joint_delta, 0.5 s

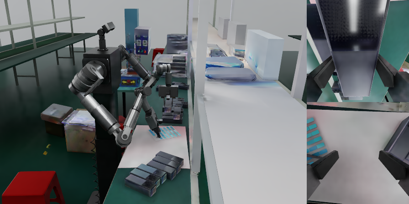R joints 137 -76 -128 -115 30 121 46, 390 -197 116, 41 3 -91, 8 -100 0, 72. L joints -126 -74 147 -116 -43 117 19, 423 275 133, 1 1 -100, -100 0 -1, 53. Camera 521 -1774 903, -10 93 -34, 99 11 0

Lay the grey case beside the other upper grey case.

R500500500500500500500499 L500502505499497498495486
